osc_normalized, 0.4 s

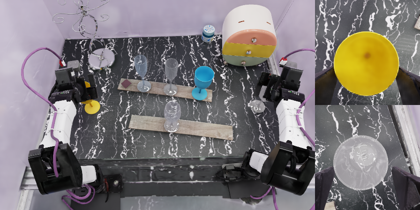R 277 -429 140, 64 -29 -71, -41 -91 0, 90. L 350 346 144, 69 8 -72, 12 -99 0, 90. Camera -174 47 962, 47 -1 -88, -8 -100 -3

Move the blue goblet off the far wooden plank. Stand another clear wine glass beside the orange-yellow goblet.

[-0.134, 0.292, 0.418, -0.009, -0.086, 0.137, -0.99, -0.298, -0.174, 0.405, -0.003, -0.006, -0.116, -1.00]
